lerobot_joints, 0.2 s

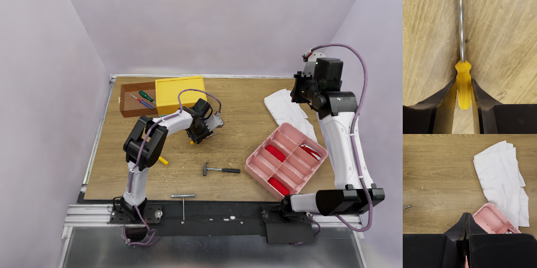R joints 2 78 93 -50 0 0, 368 -289 340, 81 3 -58, 4 -100 0, 0. L joints -34 119 82 -34 11 30, 345 53 16, 14 -33 -93, -92 -40 0, 17. Camera -156 50 961, 49 -1 -87, 0 -100 1
{"right_j1.pos": 2.0, "right_j2.pos": 78.1, "right_j3.pos": 93.2, "right_j4.pos": -50.1, "right_j5.pos": 0.1, "right_j6.pos": -0.4, "right_grip.pos": 0, "left_j1.pos": -33.9, "left_j2.pos": 119.3, "left_j3.pos": 81.6, "left_j4.pos": -34.4, "left_j5.pos": 11.5, "left_j6.pos": 30.1, "left_grip.pos": 20}

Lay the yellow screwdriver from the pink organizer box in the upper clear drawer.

{"right_j1.pos": 2.0, "right_j2.pos": 78.1, "right_j3.pos": 93.2, "right_j4.pos": -50.1, "right_j5.pos": 0.1, "right_j6.pos": -0.4, "right_grip.pos": 0, "left_j1.pos": -34.0, "left_j2.pos": 116.8, "left_j3.pos": 84.7, "left_j4.pos": -39.2, "left_j5.pos": 10.5, "left_j6.pos": 27.4, "left_grip.pos": 0}
